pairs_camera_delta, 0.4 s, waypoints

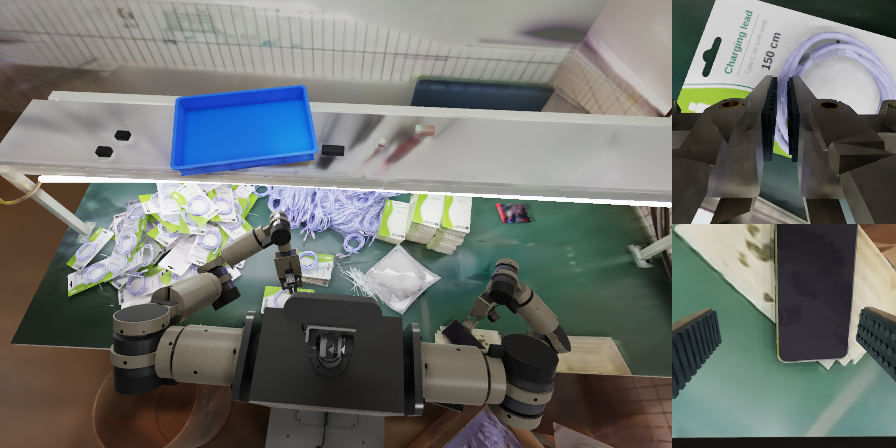R 467 339 1158, -1 70 71, -76 46 -46, 76. L -149 254 1219, 9 86 50, -98 17 -12, 6. Camera 1242, 2 -50 -87

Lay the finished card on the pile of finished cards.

R: position x=+0 y=+0 z=+0 rotation rx=+0.0 ry=+0.0 rz=-0.1 | L: position x=-4 y=-10 z=-21 rotation rx=+0.0 ry=+0.0 rz=-0.2 grip=-6
